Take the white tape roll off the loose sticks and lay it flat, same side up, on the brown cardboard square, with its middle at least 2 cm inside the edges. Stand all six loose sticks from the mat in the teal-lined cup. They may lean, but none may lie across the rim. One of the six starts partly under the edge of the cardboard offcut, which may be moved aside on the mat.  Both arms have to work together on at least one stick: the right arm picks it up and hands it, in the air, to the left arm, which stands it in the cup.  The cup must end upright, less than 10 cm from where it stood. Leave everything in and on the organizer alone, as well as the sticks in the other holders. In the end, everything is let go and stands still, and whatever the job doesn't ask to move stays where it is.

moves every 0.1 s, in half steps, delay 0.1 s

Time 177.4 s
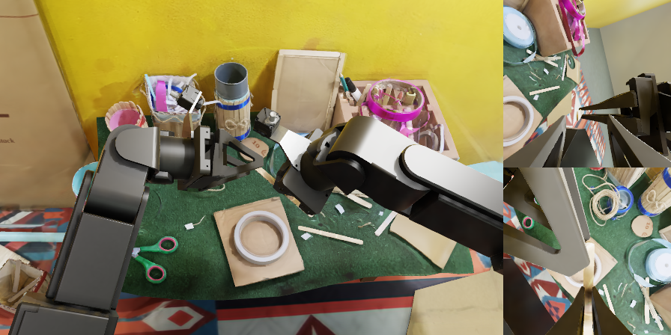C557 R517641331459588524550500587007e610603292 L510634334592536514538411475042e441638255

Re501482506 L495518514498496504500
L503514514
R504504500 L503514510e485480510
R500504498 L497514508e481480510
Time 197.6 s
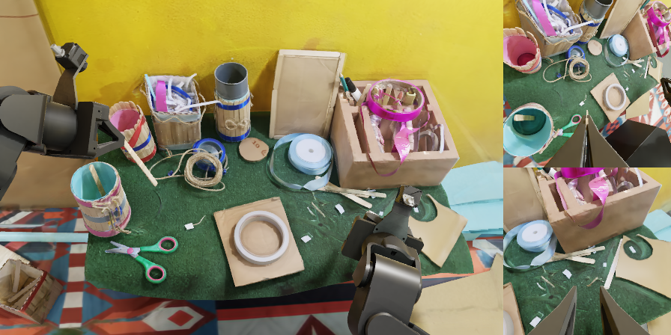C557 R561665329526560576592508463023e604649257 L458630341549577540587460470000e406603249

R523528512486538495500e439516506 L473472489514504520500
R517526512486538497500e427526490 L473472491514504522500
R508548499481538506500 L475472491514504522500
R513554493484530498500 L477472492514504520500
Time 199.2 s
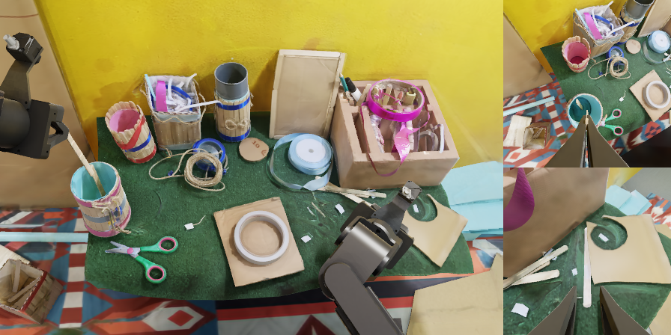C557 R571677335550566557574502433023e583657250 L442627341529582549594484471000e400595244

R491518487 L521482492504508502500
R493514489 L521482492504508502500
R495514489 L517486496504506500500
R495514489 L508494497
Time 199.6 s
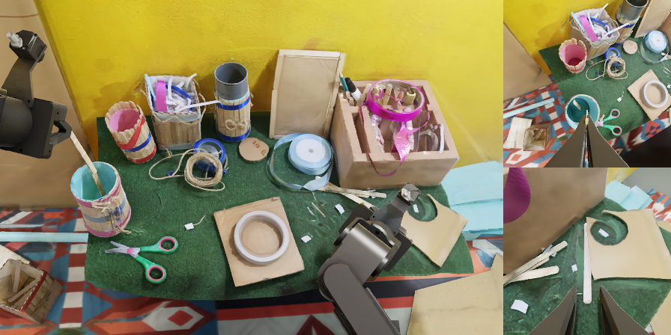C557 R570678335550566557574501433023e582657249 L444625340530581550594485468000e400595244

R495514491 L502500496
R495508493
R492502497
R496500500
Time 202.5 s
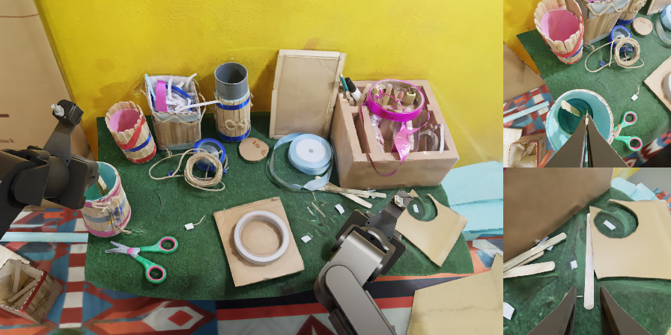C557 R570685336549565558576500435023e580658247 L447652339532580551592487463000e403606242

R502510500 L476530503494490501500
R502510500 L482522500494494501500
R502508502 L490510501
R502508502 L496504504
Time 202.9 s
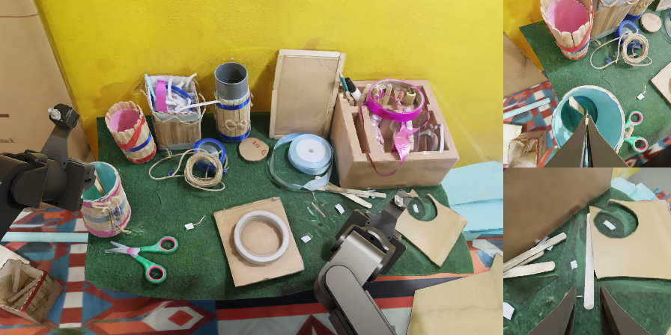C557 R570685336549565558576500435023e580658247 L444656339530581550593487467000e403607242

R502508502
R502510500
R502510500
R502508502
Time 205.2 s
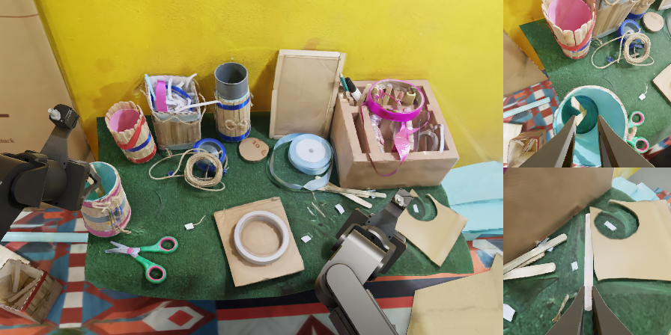C557 R571685336549565558576501435007e580658248 L444656339530581550593486467022e403607242

R498500496 L500450500500500500520
R476496481 L508436503504502498512
R453494471 L509424507508504499500
R429466464 L532420499506506499500
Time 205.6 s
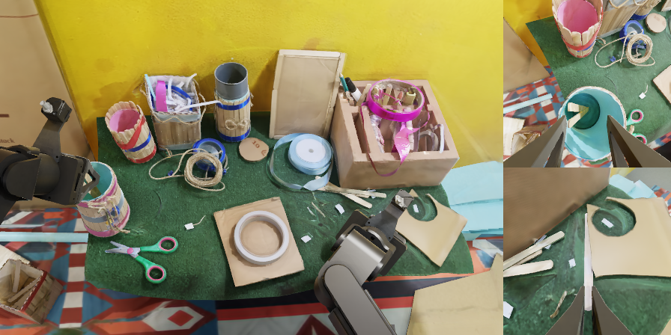C557 R569685334550566556575500434007e579658248 L441652339528583548594486470041e403605243

R423436464 L555412498506508497500
R442434482510484503494 L562426498505514488500
R460444496516474504494e510510477 L557446498502518480500
R473458493516468502494e531512471 L551466495496514479500
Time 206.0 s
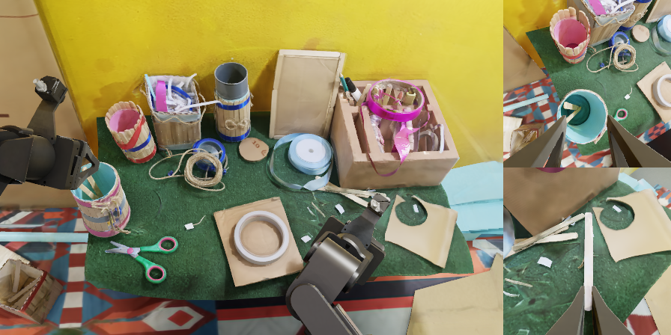C557 R556677329546567559579500439007e576659246 L446643339533582546593481468041e402603243

R481466492516466504494 L550474501492510479500
R486456499520464500494 L556474506492510479500
R484452498522464502494 L550478507492508479500
R476456496520462502494 L544482505492506479500e520518518
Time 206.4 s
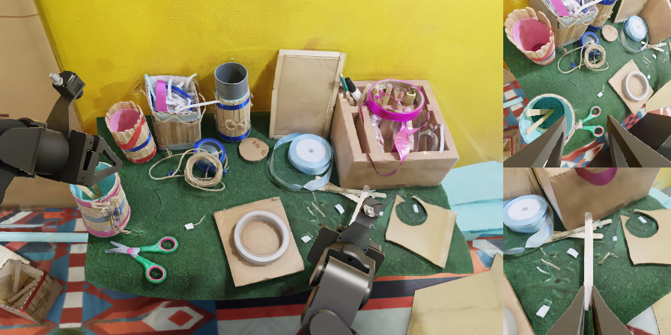C557 R551672328528562573592505461007e583660242 L456639337548579537586465463041e404604246

R479456494518464502494 L540482506492506479500e520516518
R480458496518464502494 L548486503490508477500
R478454496520464502494 L544496501488508481500
R481458492518464502494 L544492501488506479500
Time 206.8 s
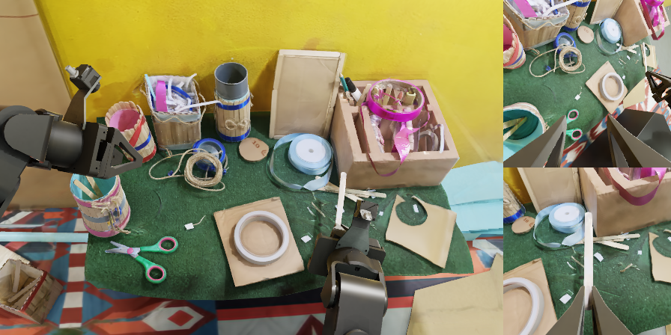C557 R544666328503553585599510490007e594659240 L465637337562573527577449461041e408607250

R479458492518464502494 L544490503488506479500
R481458494518464502494 L544490501490506479500
R479458492518464502494 L546490503488506477500
R481458492518464500494 L544490501488508477500e516496522
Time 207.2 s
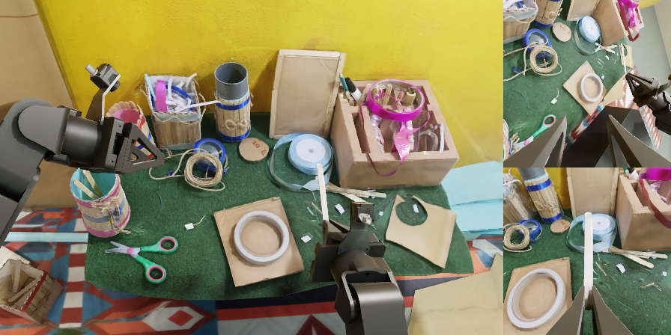C557 R539661327482546587598511514007e603657239 L473635336572566520568437462041e411609253

R481460492518464502494 L544494503488506479500e516494524
R480458496518464502494 L538498500488506485500
R480454498518464500494 L546488501490508481500
R480448502520464500494 L552488501490510481500
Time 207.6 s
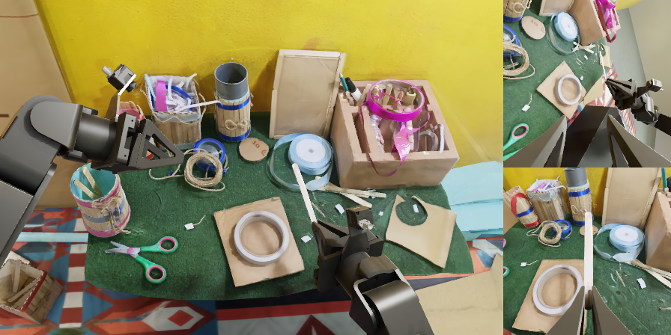C557 R532657324456538582590509544007e614653241 L482633335583554510554423465041e415610257

R478448502520464502494 L548488501488508479500
R480452500520464502494 L540492502488508479500e522500522
R480458500518464500494 L532494503488506479500e520502518
R484464502516468500494e527468531 L538510504491504491500
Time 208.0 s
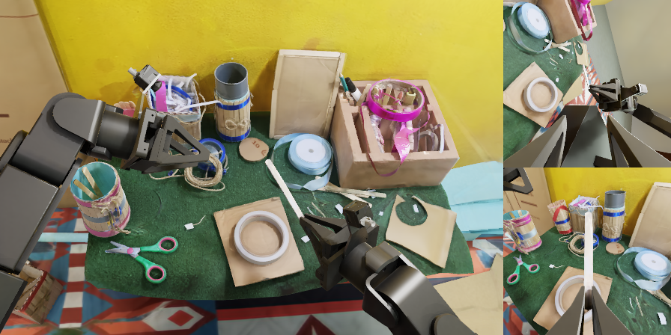C557 R526650323437529572576506565007e620648245 L490631335591542501540414468041e420612260

R487470507514472499494e519472528 L560510502495502493500
R495480508508486499494 L551508497
R507486513506498499494 L547512493
R507488507 L541516492
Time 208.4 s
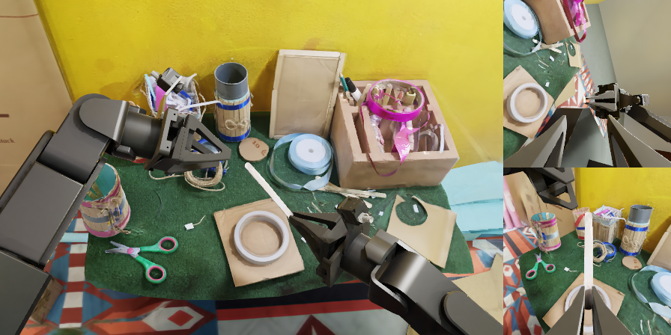C557 R523647322425525562564501577007e623644250 L498632336593538500536412470041e424613263

R508490505 L545518489
R506490505 L548516485
R506490505 L542516484500506500500
R504490502 L534514485
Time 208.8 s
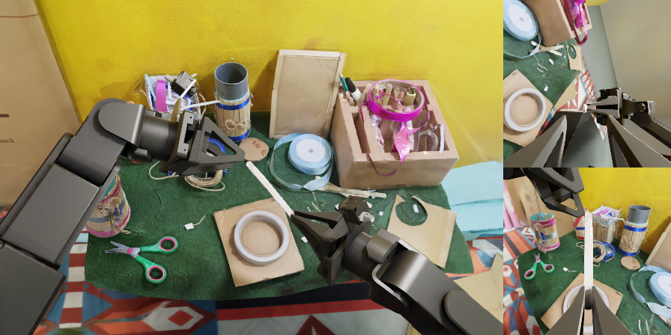C557 R523647323426525562564501577007e623644250 L503634337592538500537412471041e427614265

R502490502 L532510485
R500492500 L532510485
R500496500 L532510485
L532510485
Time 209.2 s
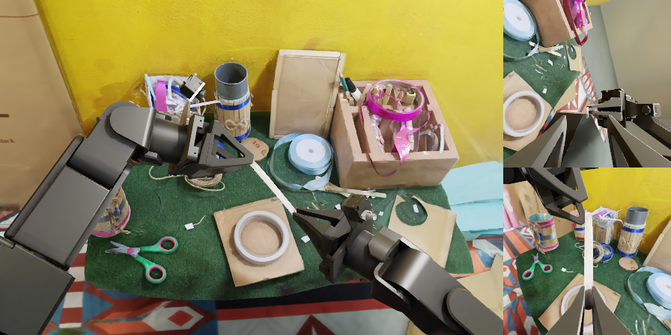C557 R524646323426525562564500576007e623643250 L506635337592539501537412471041e428615265

L530510485
L524508486
L518506486
L513506487
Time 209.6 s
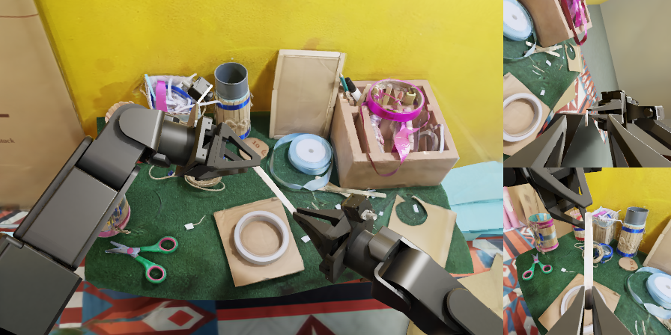C557 R524646323426524562564500576007e623643250 L508636337592538500537412471041e429616266

L513506487
L513506487
L513506487
L513504489
L509500493
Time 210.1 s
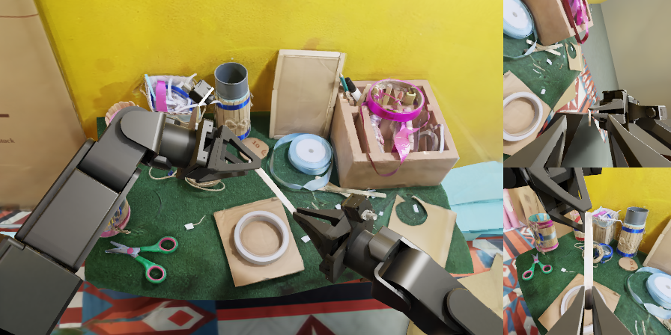C557 R524646323426524562564500576007e623643250 L509638336592539499537412471041e429616266

L507496495
L504494496
L505496494
L505496494
L504496496
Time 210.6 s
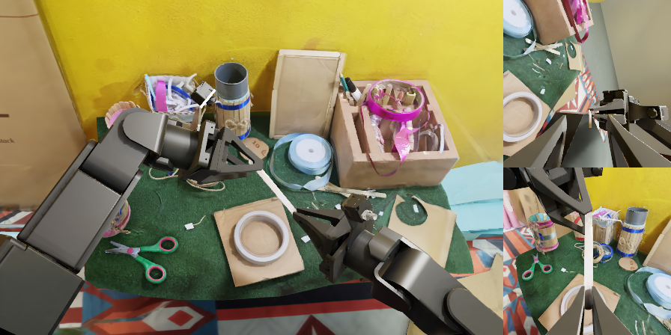C557 R524646323426524562564500576007e623643250 L509637336592539499537412471041e430617266

L502496498
hold
hold
L500498500500500500460
L500498500500500500460
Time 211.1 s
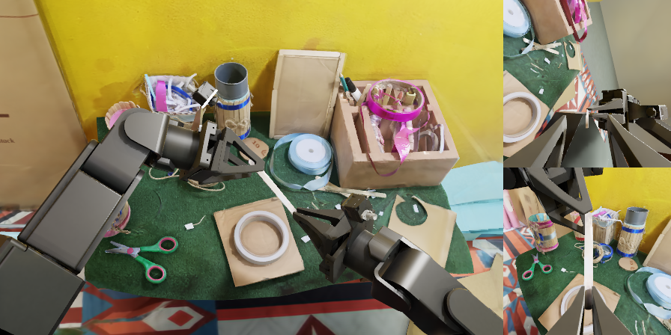C557 R524646323426524562564500576007e623643250 L509637335592539499537412470034e430617266

L500500500500500500473
L500500500500500500494
hold
hold
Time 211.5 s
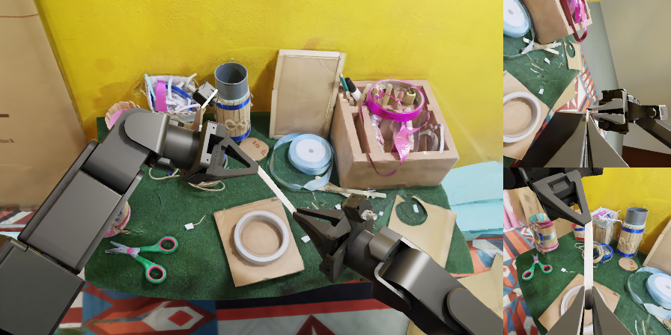C557 R524646323426524562564500576007e623643250 L509637335592539499537412470000e430617266

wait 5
R500500500500500500522
R500498500500500500522
R500500500500500500518
hold
hold
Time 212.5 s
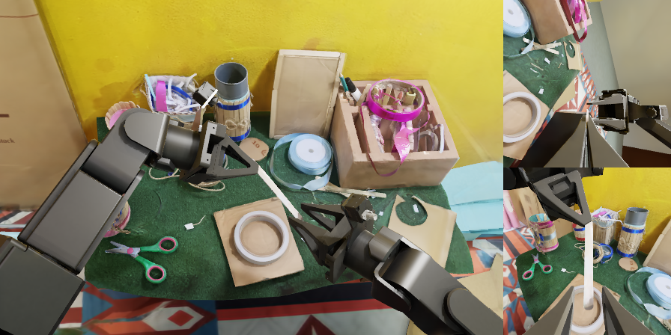C557 R524646323426524562564500576027e624643250 L510637335592539499537412470000e430617266

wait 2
R519496488 L478486514
R539490474 L457474528
R562504484494502495500 L436472536507492509500
R570516503491504491500 L421480542510482517500
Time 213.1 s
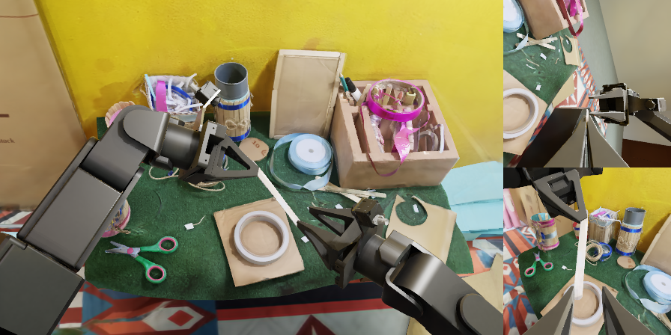C557 R530646320426526562564501577027e628641248 L508634335592540495536413467000e428615266

R551514515495506493500 L428494531506484517500
R546520525493506493500 L432490517508488517500
R549532531487506491500 L441480510514490522500
R556534540489508489500 L451474505516494520500
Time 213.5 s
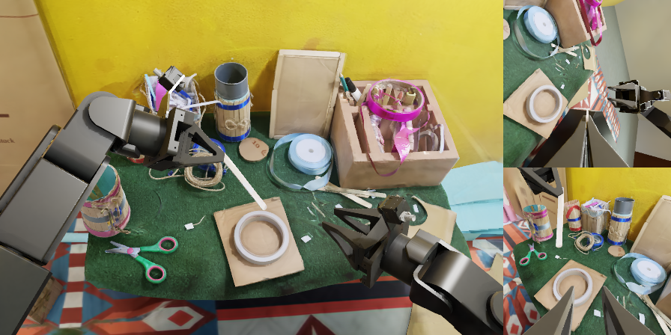C557 R538649322428533561565502576027e634637246 L495635339586551506550420467000e422610263

R565528551491510487500 L441474504516494520500
R561528551489510489500 L435478505516490522500
R556526546491510489500e507488507 L443478502514492520500e460460480
R560528546491510489500 L443474502514492520500e462458480
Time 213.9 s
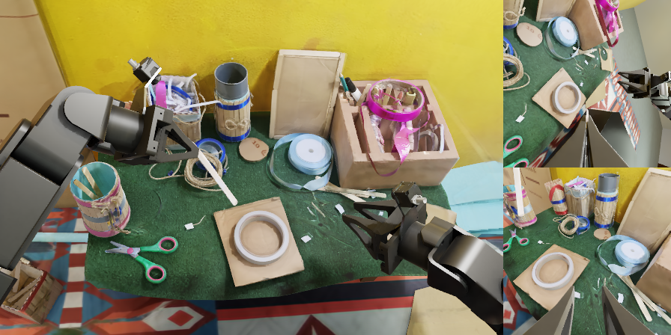C557 R549654330434543562569501572027e638633247 L484633339577562516563431464000e415605260

R559530548489508489500 L441476504516492524500
R560528546491508489500 L445476502516494520500
R563526549491510489500 L443476502514492520500
R562532545487510491500 L439478504516490522500
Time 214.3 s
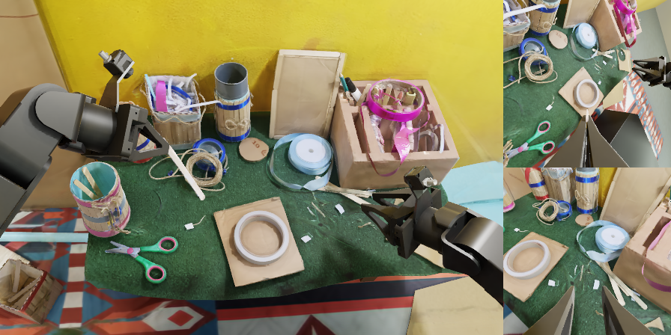C557 R558659336439551561572501570027e639630250 L474631339566571525574444463000e409600256

R558528544489510491500 L445474502514494520500
R562530545489510489500 L441474502514492520500
R562532545487508487500 L437476504516490524500
R558528544489510489500 L446476500514494520500
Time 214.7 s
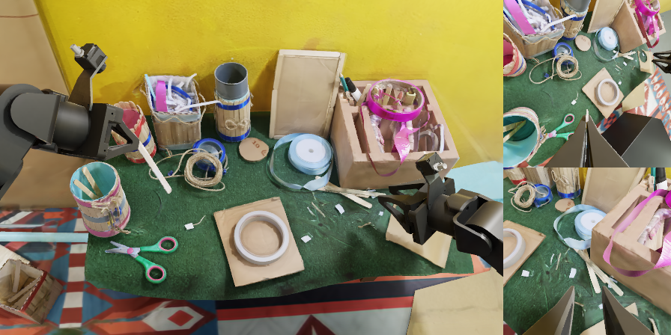C557 R567663343445558560574501567027e640627252 L465630339555576534582457462000e406596252

R545530535493508491500 L445474502514494518500
R530536521493506493500 L447476505514492520500
R524536519492504495500 L452478501512492517500
R514524518 L464478502509494513500e490494485
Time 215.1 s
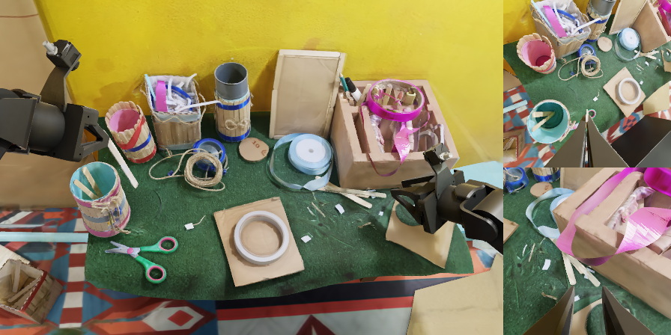C557 R576669348451564559577500564027e639625255 L454628339542580543589473464000e402593248

R507522515 L472482503507496511500e493498487
R497524510 L477482504510496505500
R491528505 L478488500507496507500
R489524505 L472490497505496507500
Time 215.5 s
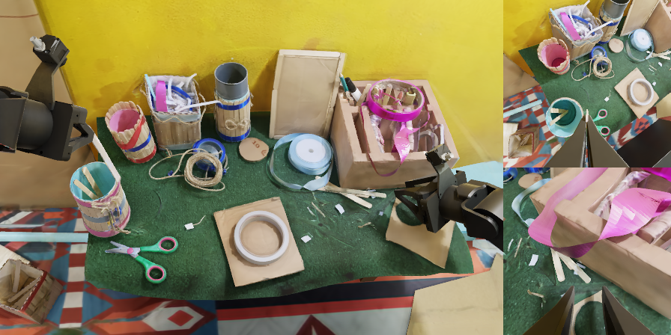C557 R577673350452565559578500563027e639625256 L450626340535581547592480465000e401592246

R491520505 L476492500504496504500
R491520505 L478492502505496507500
R489522505 L478492502505498507500
R489518505 L480490498504498504500
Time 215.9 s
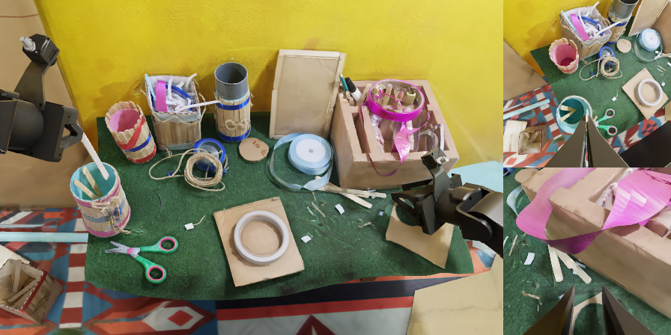C557 R577675351452565559578500563027e638626256 L447626340532581549593484466000e400591245

R492512503 L484490500
R493506505e490512501 L490490501
R494504503 L494490501
R492506503 L494492501
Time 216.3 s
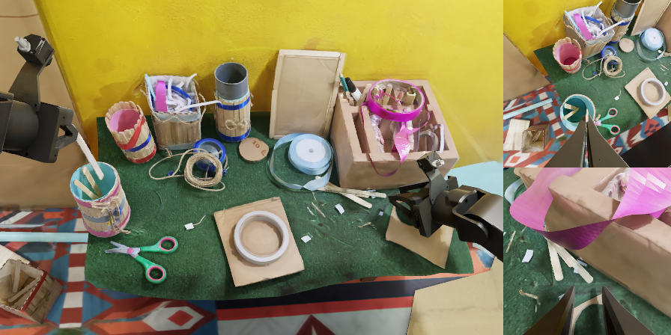C557 R576677351452565559577499564027e637627257 L446626339531581549593485466000e399591244

R494508499 L492492501
R494508499 L494494501
R494508497 L494496501
R498506498
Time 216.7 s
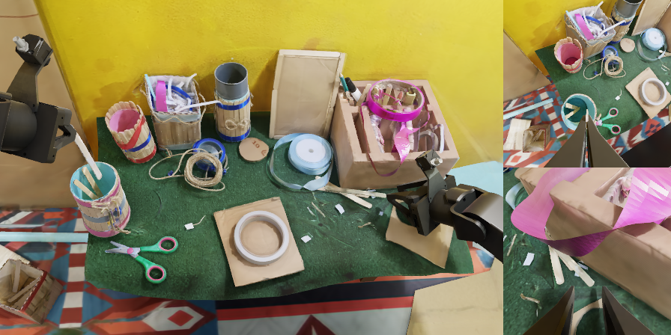C557 R575677351451565559577500564027e636628257 L445626339530581550593486466000e399591244

R502504498
hold
hold
hold
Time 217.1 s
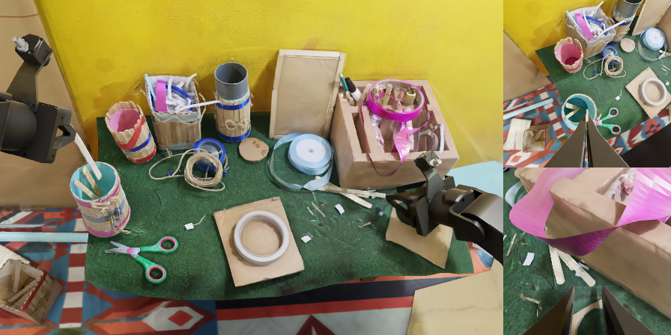C557 R576678351452565559577500564028e636628257 L445625339530581550593486466000e399591243

R502504500500502498479 L498528502
R504506500500502498479 L498558502
R502504500500500500490 L496582496
R490514515500500500506 L492598495492496499500
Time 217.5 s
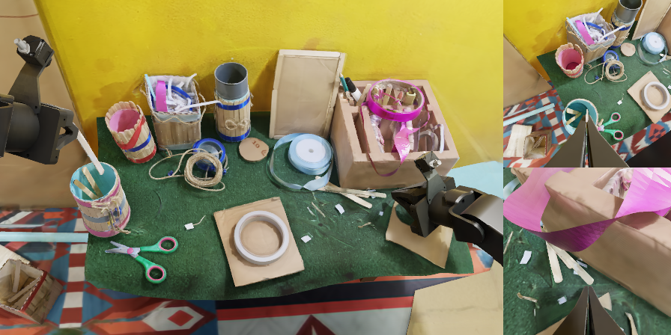C557 R576679351453566559578499563001e635628257 L446629340531579553593487465000e399592243

R479522528500500500505 L488598499492496499500
R470522535 L482594500492494501500
R479504530 L477576504490492501500
R496502518 L482566502490494499500
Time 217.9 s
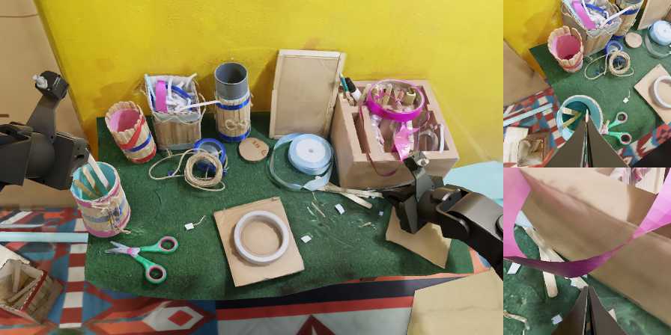C557 R573683355453566559578500562002e631630260 L446640339531579553592488464000e400596242

R503504508 L481560506494492499500e512530503
R503504506 L480566502492492499500e512532501
R499502506 L484562500492492497500
R500504504 L477544508494492499500
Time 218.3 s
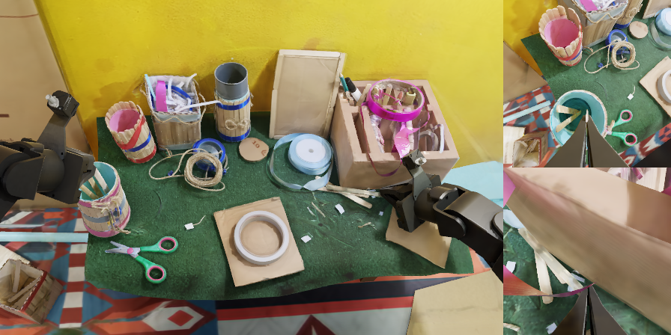C557 R573684356453565560578500562002e630630261 L447648339531580551592487463000e401600243

R498506504 L475540507494492499500
R498508502 L477544506494492499500
R498508502 L480546502494492499500
R500510502 L482546502492492499500
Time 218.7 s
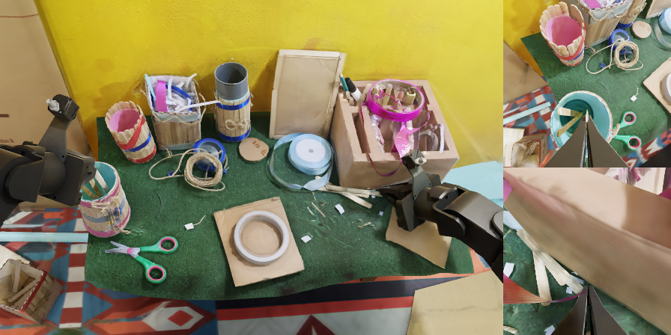C557 R573684356453564560578500562002e630630261 L446650339531579552592488464000e401601243

R498510500 L482544502492494499500
R500510500 L482538502494494499500
R498510498 L478534502494492501500
R498510498 L478532502492492501500
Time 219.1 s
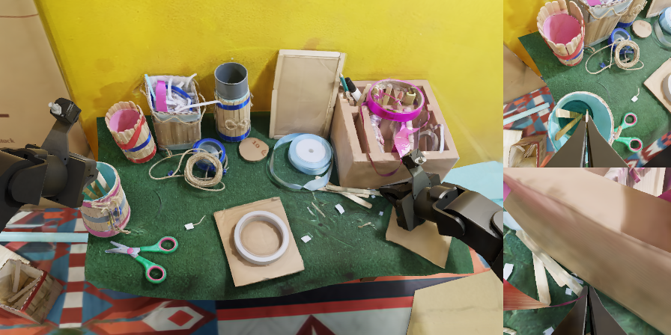C557 R573684356452564560578500562002e629630262 L446652339532579552592487463000e402602243

R498510498 L480530502492494499500
R498510498 L482528502494492499500
R498510498 L480528502494492499500
R498510498 L488524499494496499500
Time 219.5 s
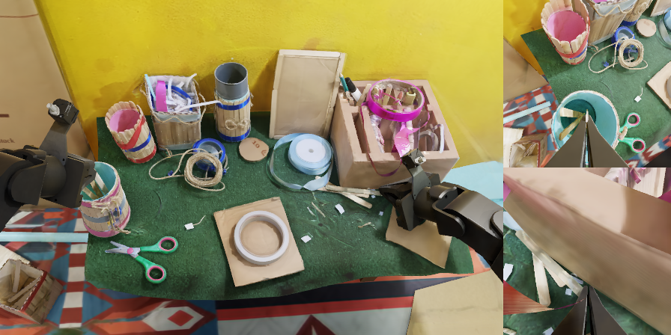C557 R573684357452564560578499563002e629630262 L445654340530580552593487466000e402602243

R498510498 L492514501
R498510498 L498506502
R498510498
R498510498
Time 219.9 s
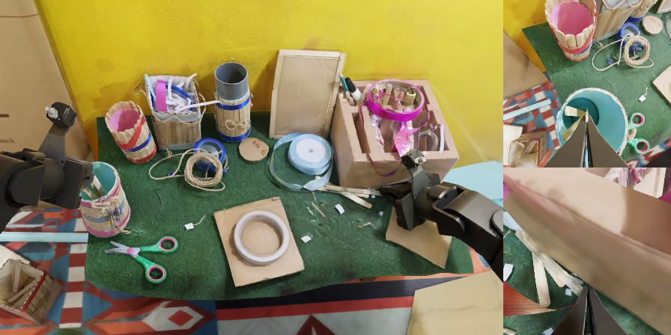C557 R573684357452564560578499563002e629630262 L444655340530581551593487467000e402603243

R498510496
R498510496
R498510496
R495510475
R489510453
R485510432
R488514424
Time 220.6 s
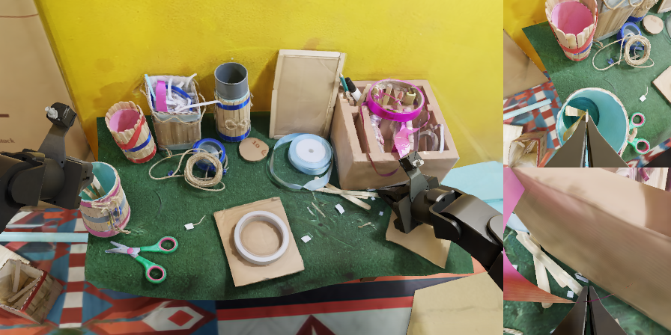C557 R571684354453564561579499561002e630631260 L444655340530581551593487467000e402603243

R497510449
R503486470
R506462484
R509464491500488500500
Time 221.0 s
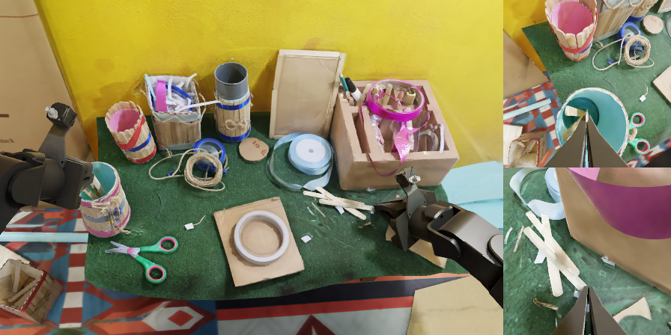C557 R570684345454567558578500563002e633632255 L444655340530581551593486467000e402603243

R508472497504478502500
R517476512504472500500
R524478519502468498500
R532482519502468498500
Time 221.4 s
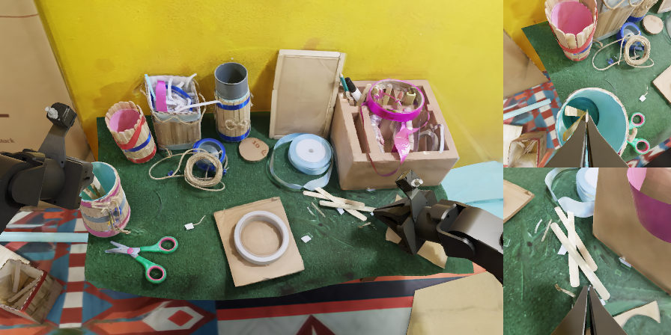C557 R567681343440566546561501579002e635627258 L444655340530581551593486467000e402603243

R534486520502468498500
R534492518500466496500
R532490519500468496500
R526488523502472498500
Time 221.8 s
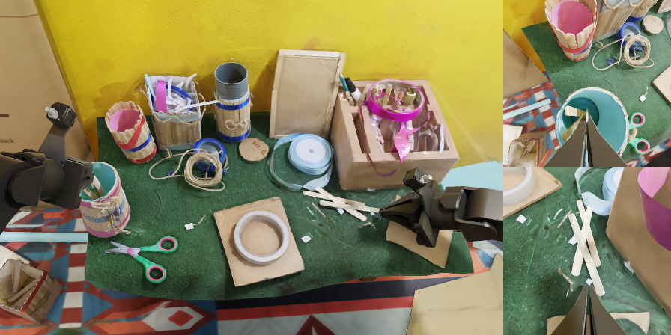C557 R571681342431566530540500592002e634620266 L444655340530581551593486467000e402603243

R512488517502472500500
R501488514500484500500
R500486516
R501486508
